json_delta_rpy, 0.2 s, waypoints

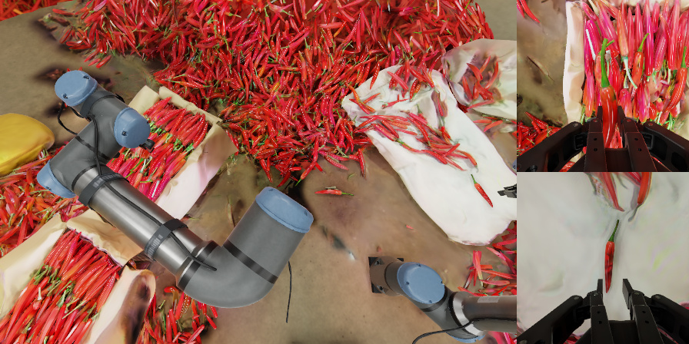R 341 -737 125, 5 3 -100, 48 -88 0, 29. L 393 633 353, 0 -1 -100, 43 90 0, 20. Camera 90 238 1050, 31 3 -95, 4 -100 -2

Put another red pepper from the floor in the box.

{"right": {"position": {"x": 0.1, "y": -0.3, "z": -0.2}, "rotation": {"roll": -0.2, "pitch": -0.1, "yaw": 0.0}}, "left": {"position": {"x": 6.3, "y": 70.6, "z": -26.2}, "rotation": {"roll": 0.2, "pitch": 0.1, "yaw": -1.5}}}
